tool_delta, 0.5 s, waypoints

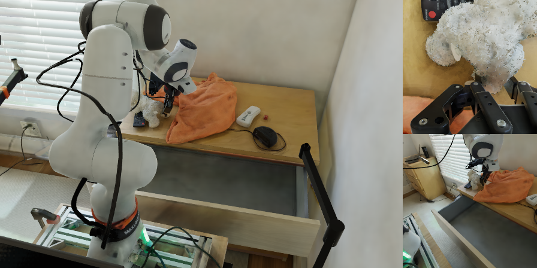R -151 876 1166, -31 95 9, -1 -10 100, 36. Camera 905, 0 65 76, 100 0 0

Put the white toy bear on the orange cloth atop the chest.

R500501501501500500540
